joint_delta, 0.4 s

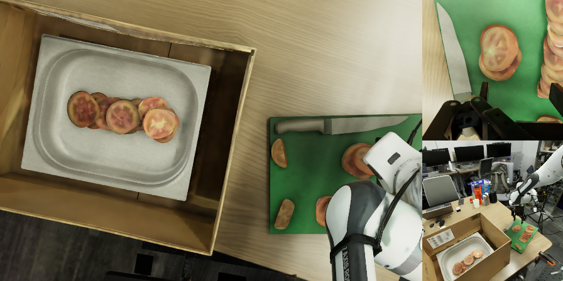R joints -35 26 13 -121 -3 138 -118, 509 -181 120, -11 13 -99, -99 -13 9, 69. Camera 670 83 1256, -13 4 -99, 15 -99 -6

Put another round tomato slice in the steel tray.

R510594479557467545494501
